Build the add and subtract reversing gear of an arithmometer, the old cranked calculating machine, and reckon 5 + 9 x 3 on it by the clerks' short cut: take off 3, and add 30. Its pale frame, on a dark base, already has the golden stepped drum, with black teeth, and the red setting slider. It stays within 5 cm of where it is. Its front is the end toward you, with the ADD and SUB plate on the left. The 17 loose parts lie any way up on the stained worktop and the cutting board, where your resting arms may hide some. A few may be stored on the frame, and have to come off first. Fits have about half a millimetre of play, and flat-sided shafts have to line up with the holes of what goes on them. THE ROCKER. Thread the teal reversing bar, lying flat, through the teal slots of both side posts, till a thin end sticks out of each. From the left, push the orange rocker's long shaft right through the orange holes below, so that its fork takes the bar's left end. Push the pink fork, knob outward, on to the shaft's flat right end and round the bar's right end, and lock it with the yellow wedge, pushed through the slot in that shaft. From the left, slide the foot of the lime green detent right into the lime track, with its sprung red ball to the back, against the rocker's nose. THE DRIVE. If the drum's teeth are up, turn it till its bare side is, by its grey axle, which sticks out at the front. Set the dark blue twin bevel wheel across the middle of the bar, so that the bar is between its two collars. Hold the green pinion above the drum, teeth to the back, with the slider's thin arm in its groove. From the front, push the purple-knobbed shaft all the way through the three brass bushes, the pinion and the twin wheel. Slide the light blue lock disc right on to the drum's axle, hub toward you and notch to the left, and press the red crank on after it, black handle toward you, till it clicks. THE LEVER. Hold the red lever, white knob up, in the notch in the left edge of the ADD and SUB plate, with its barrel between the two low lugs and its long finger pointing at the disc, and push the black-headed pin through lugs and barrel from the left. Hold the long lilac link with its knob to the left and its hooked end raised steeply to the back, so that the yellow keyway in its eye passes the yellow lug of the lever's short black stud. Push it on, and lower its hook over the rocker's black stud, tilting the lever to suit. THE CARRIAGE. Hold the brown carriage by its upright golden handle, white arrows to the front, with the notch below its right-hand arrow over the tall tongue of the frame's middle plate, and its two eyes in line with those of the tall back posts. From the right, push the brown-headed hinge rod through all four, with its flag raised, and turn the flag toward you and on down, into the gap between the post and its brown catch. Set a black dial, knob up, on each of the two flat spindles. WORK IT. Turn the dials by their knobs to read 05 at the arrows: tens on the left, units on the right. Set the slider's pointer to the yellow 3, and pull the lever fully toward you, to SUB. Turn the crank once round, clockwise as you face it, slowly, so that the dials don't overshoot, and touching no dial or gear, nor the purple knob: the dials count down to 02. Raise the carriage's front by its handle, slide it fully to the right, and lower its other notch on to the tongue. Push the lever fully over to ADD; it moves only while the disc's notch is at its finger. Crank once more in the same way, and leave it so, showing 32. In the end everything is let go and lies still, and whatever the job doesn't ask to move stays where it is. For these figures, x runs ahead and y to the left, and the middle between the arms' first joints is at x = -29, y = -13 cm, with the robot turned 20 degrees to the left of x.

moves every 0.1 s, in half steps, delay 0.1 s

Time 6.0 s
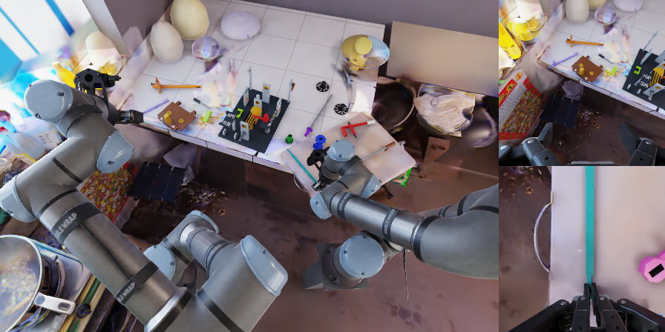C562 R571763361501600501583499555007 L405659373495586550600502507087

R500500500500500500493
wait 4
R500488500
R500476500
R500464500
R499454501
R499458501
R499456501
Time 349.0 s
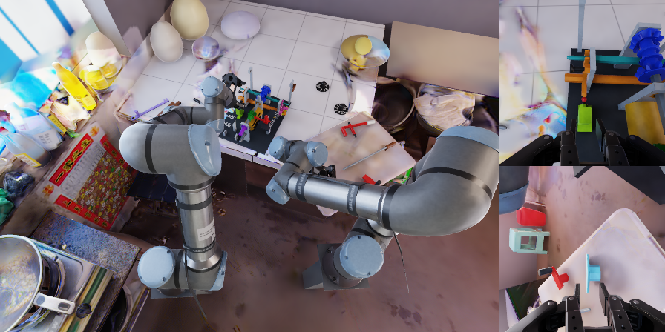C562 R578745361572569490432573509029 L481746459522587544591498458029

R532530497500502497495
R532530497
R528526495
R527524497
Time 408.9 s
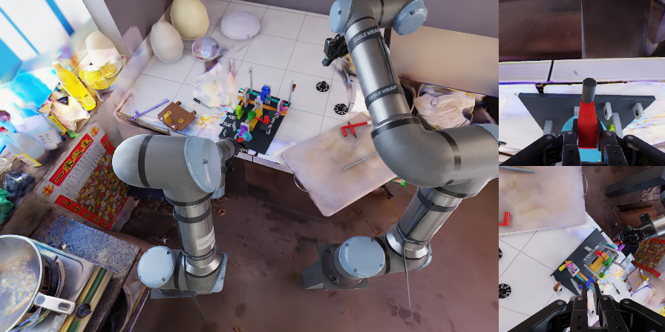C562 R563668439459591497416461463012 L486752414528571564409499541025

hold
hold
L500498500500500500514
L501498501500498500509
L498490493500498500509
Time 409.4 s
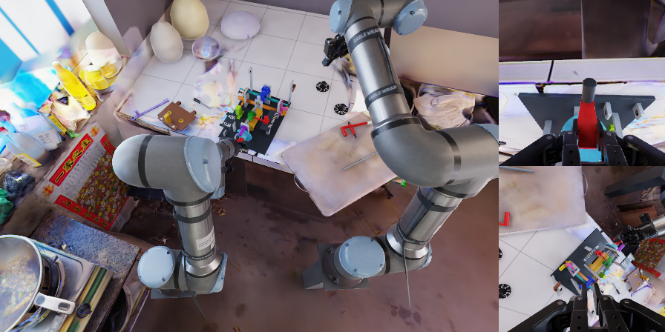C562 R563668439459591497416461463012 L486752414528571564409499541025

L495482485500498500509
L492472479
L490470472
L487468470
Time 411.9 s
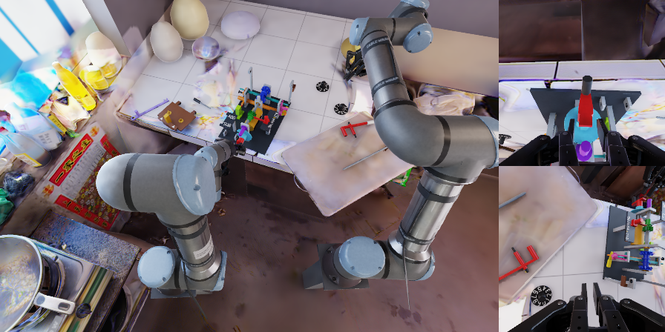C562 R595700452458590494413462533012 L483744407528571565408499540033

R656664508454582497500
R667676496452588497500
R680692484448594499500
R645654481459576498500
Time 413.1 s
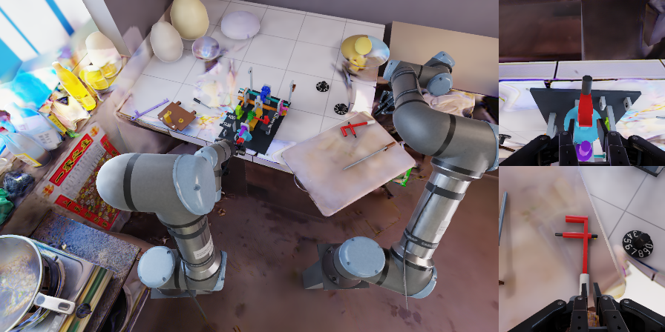C562 R643750447451587490476498597012 L483744407528571565408499540033

R507514495
R503508497
R501506499
R501504499
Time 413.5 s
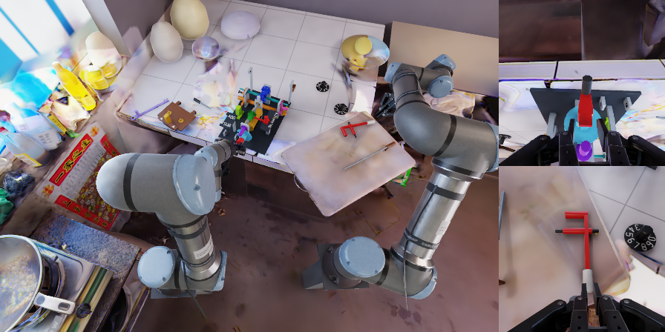C562 R644752446451587490479499598012 L483744407528571565408499540033

hold
hold
hold
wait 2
R493510499500500500526
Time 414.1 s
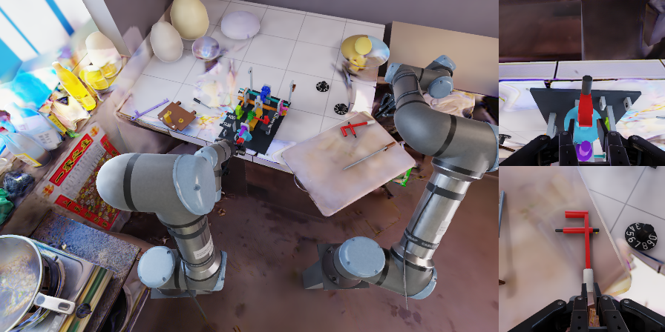C562 R644753446451587490479500598012 L483744407528571565408499540033

R487520499500500500526
R481530497500500500526
R483526498500500500526
R481530497500500500517
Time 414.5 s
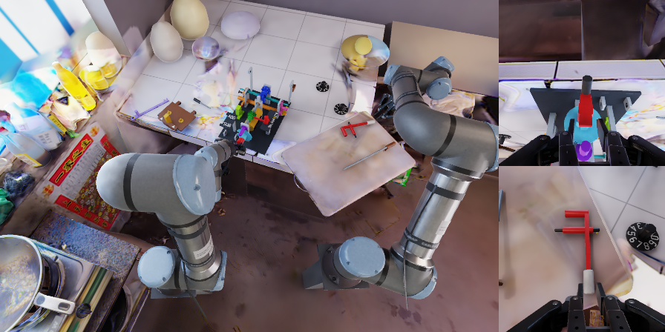C562 R643755446451587490479500598029 L483744407528571565408499540033

R480534498
R483528498
R483528498
R483528498
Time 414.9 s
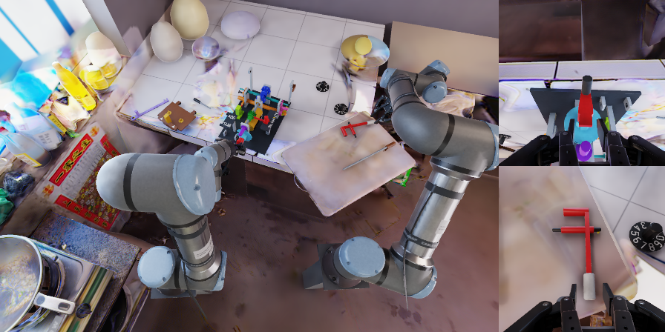C562 R641758446451587490479500598038 L483744407528571565408499540033

R486524498
R489520498
R490516499
R493512499
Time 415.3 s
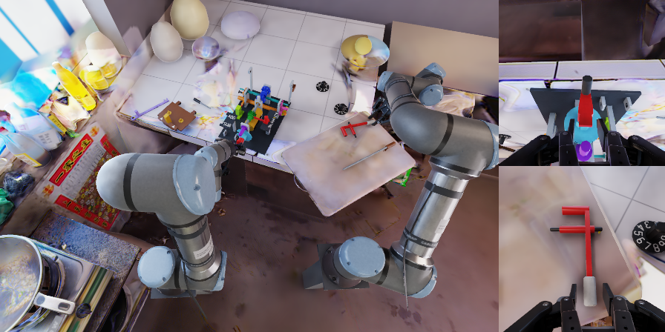C562 R640761445451587490479500598038 L483744407528571565408499540033

R494508500
R496504499
R497502500500500500461
R497502500500500500461
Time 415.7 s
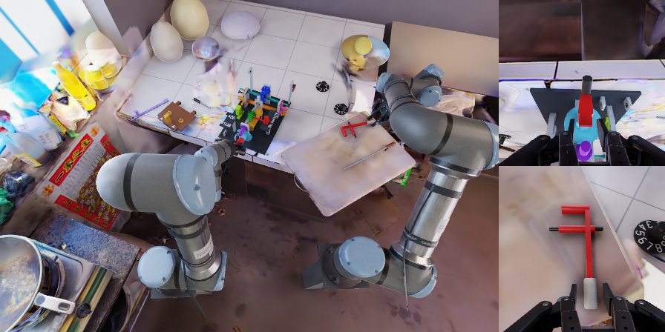C562 R639762445451587490479500598038 L483744407528571565408499540033

R497500500500500500461
hold
R500500500500500500470
R500498500500500500483
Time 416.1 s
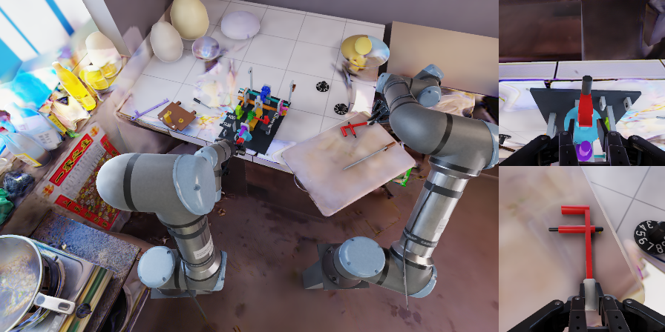C562 R639763445451586490479500598017 L483744407528571565408499540033

R500498500500498500483
R500498500500498500483
hold
hold
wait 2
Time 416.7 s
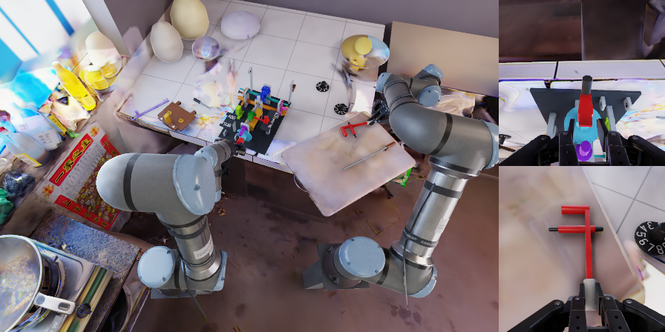C562 R638762445451586489479500598017 L483744407528571565408499540034

R501490501
R501478501
R500466500
R500456500
R500454500
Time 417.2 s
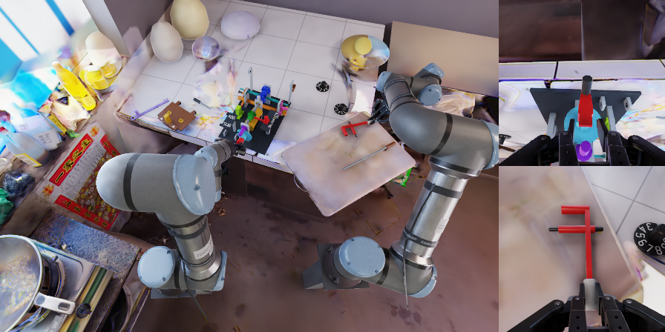C562 R639761445451586489478500598017 L483744407528571565408499540034

R500452500
R500452500
R501448501
R501448501
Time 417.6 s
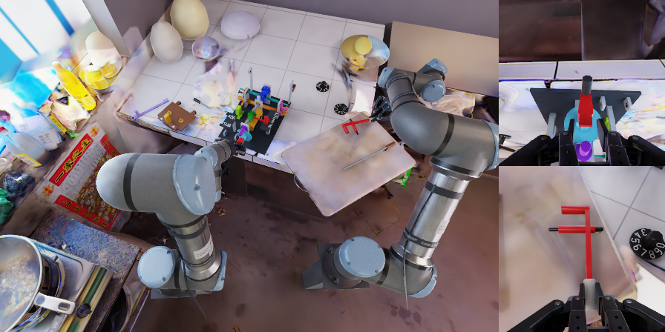C562 R639756445451586489478500598017 L483744407528571565408499540034

R501446501
R500456500
R500456500
R500454500
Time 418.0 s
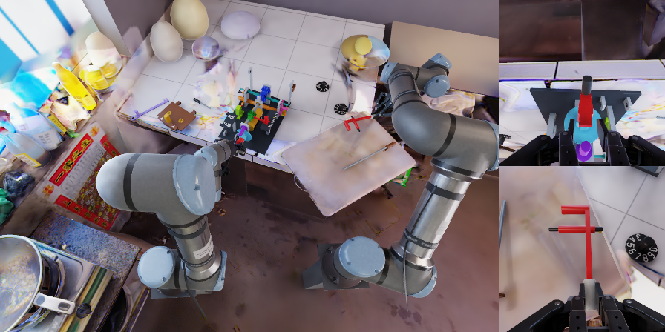C562 R639750445451586489478500598017 L483744407528571565408499540034

R500452500
R500448500
R500446500
R500456500
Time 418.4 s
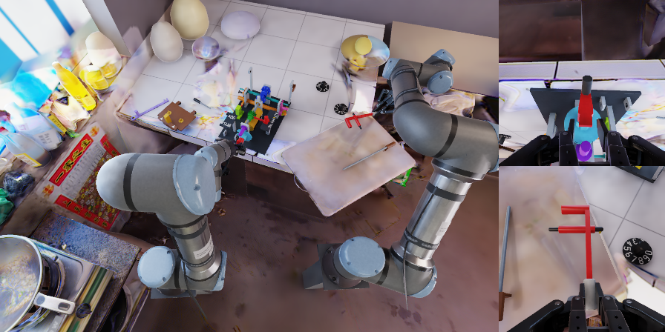C562 R639745445451586489478500598017 L483744407528571565408499540034

R500466500
R500478500
R500486500
R500492500
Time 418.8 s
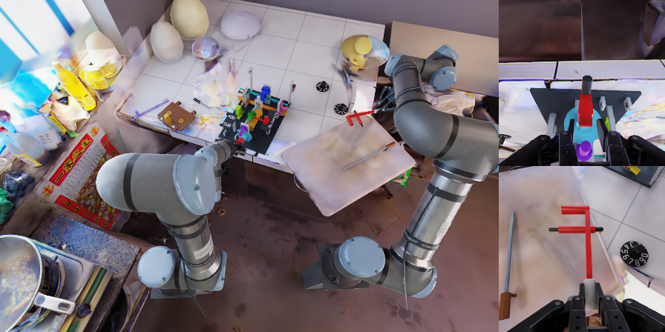C562 R639741445451586489478500598017 L483744407528571565408499540034

R500494500
R501496501
hold
hold
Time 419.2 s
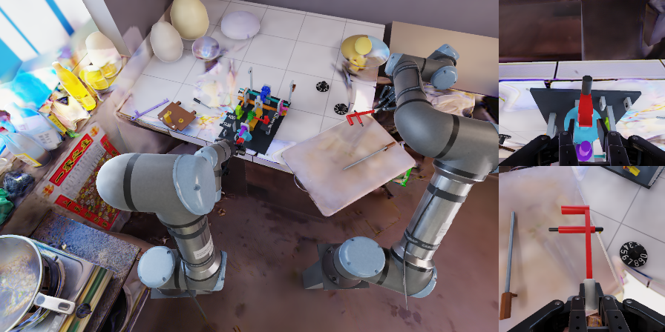C562 R639740445451586489478500598017 L483744407528571565408499540034

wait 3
L500494503499502501500
L498478511499504504500
L496452520498508509500
L490422529497512513500
L486394531495514517500
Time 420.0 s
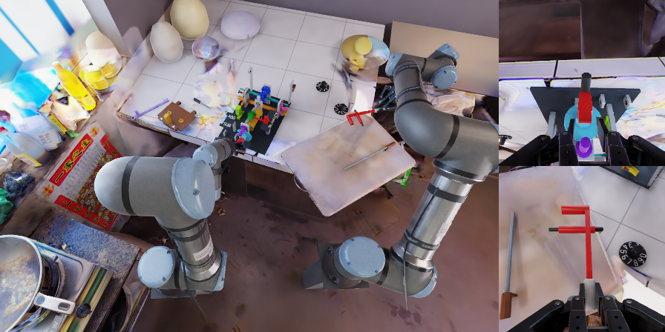C562 R639740445451586489478500598017 L483742408528572564409498542034

L485374526496516520500
L484364515496518520500
L485372505497516519500
L487394499498514514500
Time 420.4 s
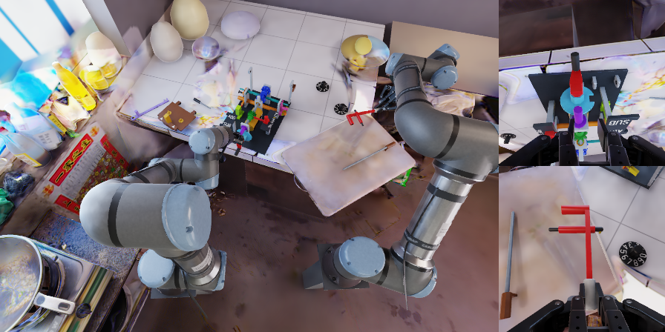C562 R639740445451586489478500598017 L481728411526575561412492547034

L491428498498508509500
L494456498499506504500
L497476500
L499488501
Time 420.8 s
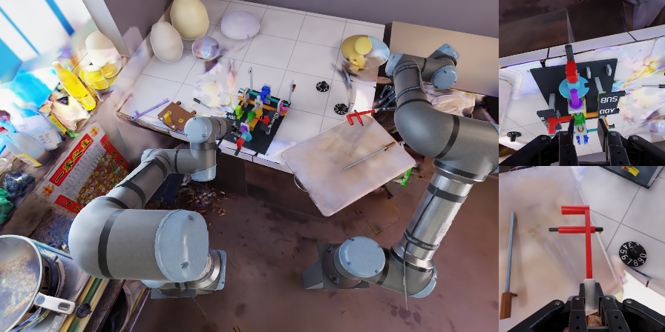C562 R639740445451586489478500598017 L480718411525577559415488551034

L499494501
L499496501
hold
L499498504500500503500
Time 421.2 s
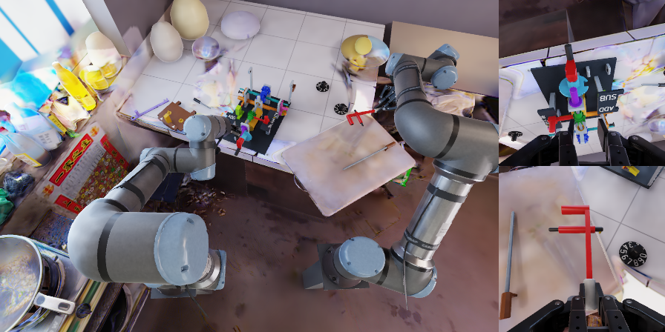C562 R639740445451586489478500598017 L480717411525577559415488552034

L497500516499502504500
L492502530498506509500
L487504550497512513500
L480506573494518519500
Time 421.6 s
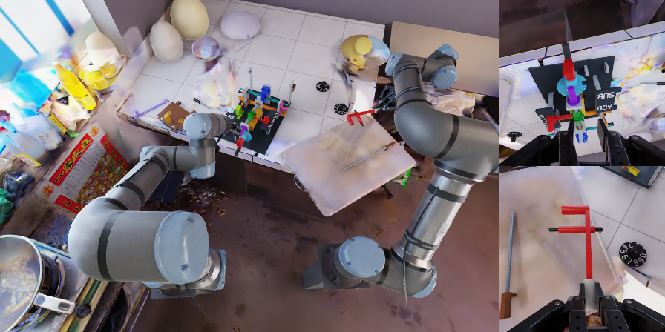C562 R639740445451586489478500598017 L480717412525577558416487553034

L473508594493524523500
L464512613490530529500
L457516630488536532500
L449520642486542533500
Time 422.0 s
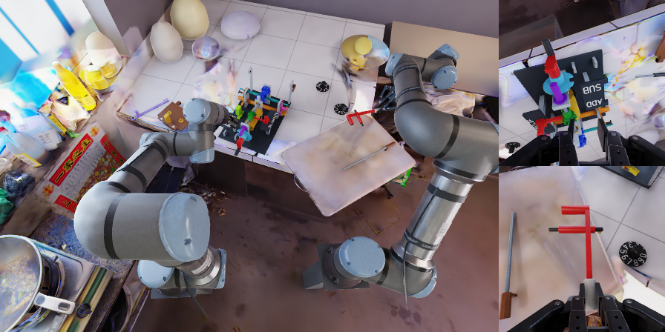C562 R639740445451586489478500598017 L477717423523581554423481561034

L443526652485548535500
L434532658484554536500
L428538663481558537500
L419544664479562535500
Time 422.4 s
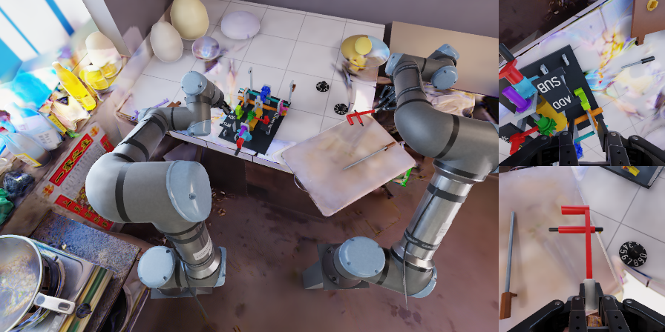C562 R639740445451586489478500598017 L470719441520587545439475576034

L413552661478566534500
L409558654478568531500
L405566646478572528500
L402572635477572525500
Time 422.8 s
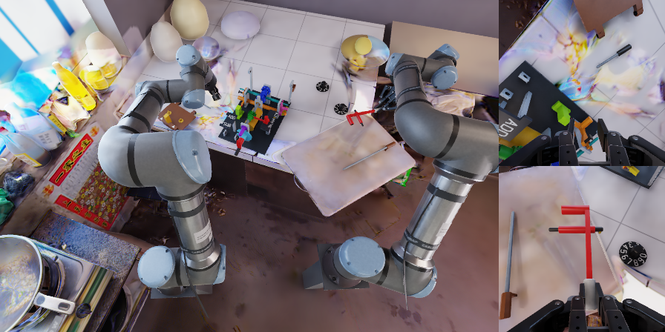C562 R639740445451586489478500598017 L460725460517593532465475591034

L400578625476574521500
L399582611477574517500
L401584597475574513500
L403584582476572508500
